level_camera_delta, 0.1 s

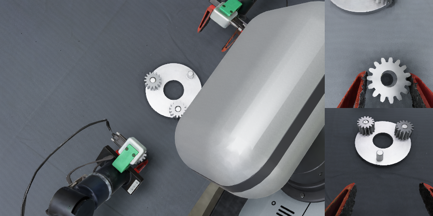R 119 870 344, -52 61 -60, -76 0 66, 63. L -61 922 74, 45 75 47, 74 -3 -67, 42. Camera 958, 0 98 20, 100 0 0

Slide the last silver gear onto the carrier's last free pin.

R500500500500500500501 L539476561503505500458
